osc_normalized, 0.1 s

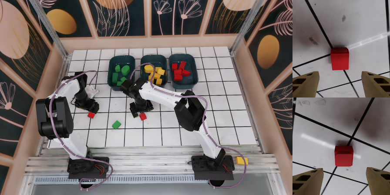R 257 37 59, -2 -2 -100, 42 -91 1, 57. L 281 328 57, -8 -1 -100, -37 -93 4, 56. Camera -162 -2 956, 50 2 -87, -1 -100 -2

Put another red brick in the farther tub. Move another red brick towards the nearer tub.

[0.002, 0.003, -0.056, 0.009, -0.007, -0.012, -0.22, 0.008, 0.002, -0.052, 0.002, -0.030, 0.013, -0.21]
